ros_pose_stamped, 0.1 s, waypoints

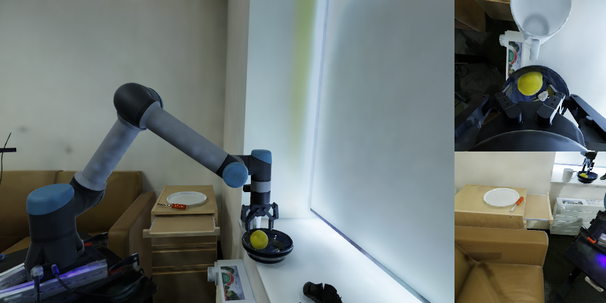R 512 -462 125, 0 0 -100, 76 -65 0, 82. Camera -216 -844 527, 80 59 -13, 60 -80 1
pose: {position: {x: 0.5119, y: -0.4615, z: 0.1249}, orientation: {x: 0.907, y: 0.421, z: 0.000, w: 0.000}}
gripper: {position: 0.0819}

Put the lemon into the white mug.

pose: {position: {x: 0.5108, y: -0.4635, z: 0.1077}, orientation: {x: 0.907, y: 0.422, z: 0.000, w: -0.002}}
gripper: {position: 0.0818}
